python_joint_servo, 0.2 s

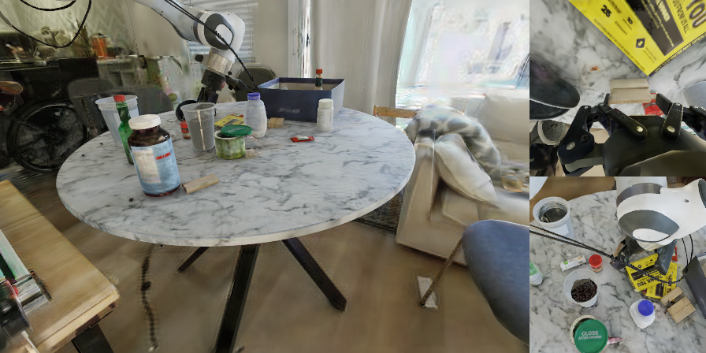R joints -1 63 7 -54 8 91 -150, 660 94 42, -43 21 -88, -48 -88 2, 88. Camera 82 -643 284, 69 55 -47, 60 -80 -4
arm.servo_j([-0.019, 1.096, 0.124, -0.939, 0.136, 1.591, -2.626])
arm.gripper.move(0.088)

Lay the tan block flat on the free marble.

arm.servo_j([-0.046, 1.134, 0.179, -0.893, 0.104, 1.584, -2.608])
